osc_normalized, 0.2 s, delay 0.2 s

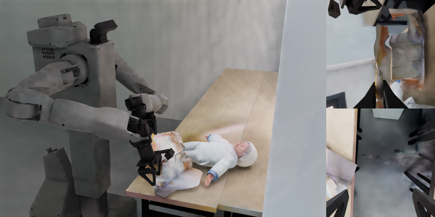R 574 -468 141, 32 4 -95, 10 -100 0, 79. L 481 -230 217, 71 -57 -41, -34 23 -91, 9. Base. Head 0 52. Camera 1011 -1623 881, -31 89 -34, 94 33 0

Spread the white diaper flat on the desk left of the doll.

[0.000, 0.000, 0.000, 0.000, 0.000, 0.000, -0.75, 0.038, 0.012, 0.096, -0.028, -0.019, 0.007, 1.00, 0.000, 0.000, 0.000, 0.000, 0.000]
